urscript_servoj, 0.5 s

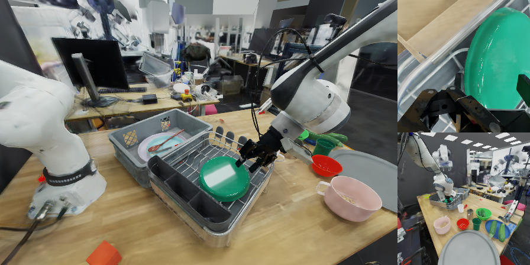R joints 5 32 19 -121 61 156 -35, 532 293 106, 5 57 -82, 3 82 57, 69. Camera 193 573 520, 80 -25 -55, -28 -96 2
servoj([0.0803, 0.5583, 0.3320, -2.1203, 1.0678, 2.7143, -0.6066])
rq_move(54)

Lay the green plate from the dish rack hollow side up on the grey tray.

servoj([0.0771, 0.5661, 0.3354, -2.1156, 1.0805, 2.7193, -0.6178])
rq_move(52)
